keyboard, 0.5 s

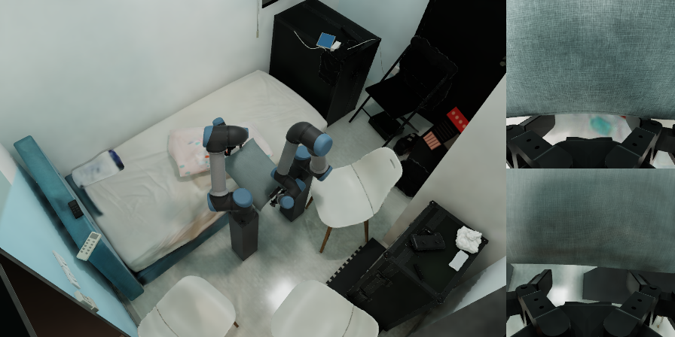R 175 2205 1231, -14 79 59, 69 -35 63, 85. L -101 2174 1555, 42 85 -31, -78 16 -60, 85. Camera 2775, 1 83 55, 100 -1 0

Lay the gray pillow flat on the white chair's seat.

R> d83 f37 s104 k9 q1 j5 L> d81 f66 s105 k9 q1 j5
